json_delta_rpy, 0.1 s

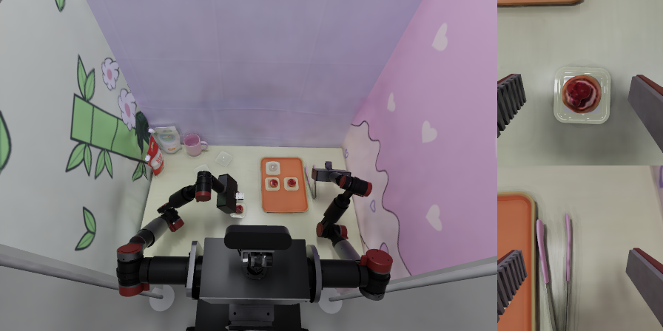R 470 -327 117, 57 -2 -82, -4 -100 0, 70. L 321 58 81, 1 -42 -91, -100 0 0, 70. Camera -119 31 1220, 49 -1 -87, 1 -100 2

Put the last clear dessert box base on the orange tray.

{"left": {"position": {"x": 0.9, "y": 0.5, "z": -9.4}, "grip": 1.00}}
